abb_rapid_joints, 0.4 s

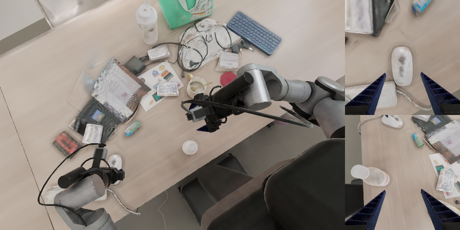R joints -36 -40 30 -125 -63 85 -107, 305 -22 163, 9 57 -82, 99 -17 -1, 81. L joints -9 37 14 -107 44 102 121, 321 373 73, 17 -12 -98, -57 -82 0, 82. Camera 248 114 928, 15 -10 -98, -53 -85 0
T_ROB_R: MoveAbsJ [-36.0,-39.8,30.3,-125.1,-63.0,84.6,-106.8], vmax, fine, tool0;
T_ROB_R: g_MoveTo 81.2;
T_ROB_L: MoveAbsJ [-8.9,37.3,14.1,-106.9,43.7,101.6,120.5], vmax, fine, tool0;
T_ROB_L: g_MoveTo 82.4;

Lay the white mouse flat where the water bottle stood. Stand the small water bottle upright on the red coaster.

T_ROB_R: MoveAbsJ [-36.5,-41.5,29.1,-133.5,-66.3,88.9,-102.7], vmax, fine, tool0;
T_ROB_R: g_MoveTo 82.3;
T_ROB_L: MoveAbsJ [-8.8,37.3,14.1,-106.9,43.7,101.6,120.6], vmax, fine, tool0;
T_ROB_L: g_MoveTo 83.1;
